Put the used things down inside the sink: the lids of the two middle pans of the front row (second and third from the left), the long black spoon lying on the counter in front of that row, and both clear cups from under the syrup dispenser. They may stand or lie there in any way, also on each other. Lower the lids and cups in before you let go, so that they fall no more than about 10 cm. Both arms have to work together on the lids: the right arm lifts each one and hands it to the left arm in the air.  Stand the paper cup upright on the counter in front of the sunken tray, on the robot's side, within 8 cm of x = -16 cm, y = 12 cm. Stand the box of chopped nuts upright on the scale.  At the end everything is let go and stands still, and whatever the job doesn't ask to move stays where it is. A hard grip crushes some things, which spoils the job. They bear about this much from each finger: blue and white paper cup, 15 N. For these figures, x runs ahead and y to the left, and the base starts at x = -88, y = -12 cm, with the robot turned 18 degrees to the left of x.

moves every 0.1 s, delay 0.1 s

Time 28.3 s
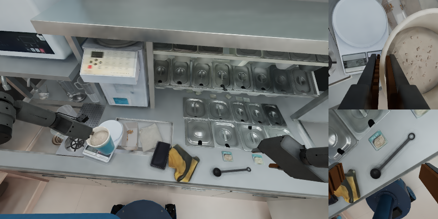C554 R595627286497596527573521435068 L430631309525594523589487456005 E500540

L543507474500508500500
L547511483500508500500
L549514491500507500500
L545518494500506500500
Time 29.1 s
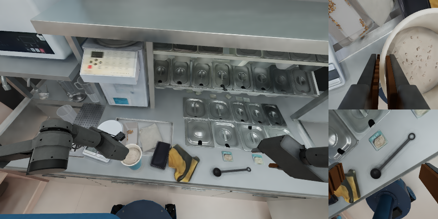C554 R595627286497596527573521435068 L462644299528594518580487442005 E500540

L500514500
L500506500500501500524
L500502500500501499524
L500500500500500500507
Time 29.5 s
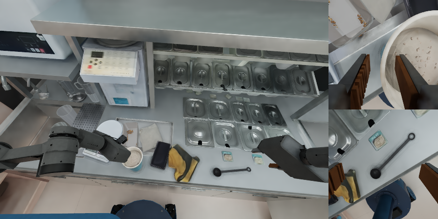C554 R595627286497596527573521435068 L462649298528594518580487442025 E500540

hold
hold
hold
hold
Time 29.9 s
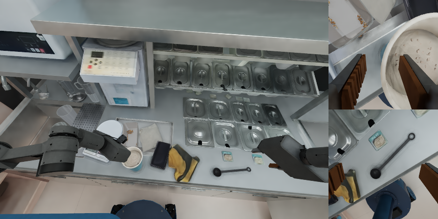C554 R595627286497596527573521435068 L462649299528594518580487442029 E500540

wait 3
L496487497
L492475495
L488470507500492500500
L486470518500484501500
L489484529499477502500
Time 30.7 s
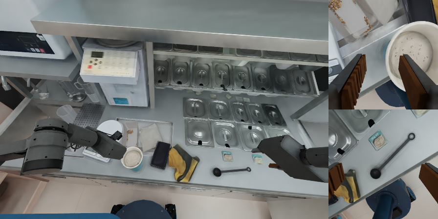C554 R595627286497596527573521435068 L458639300526594520585487449029 E500540

L492499535499474502500
L493505537499474503500
L492505538499473503500
L488517537499477502500
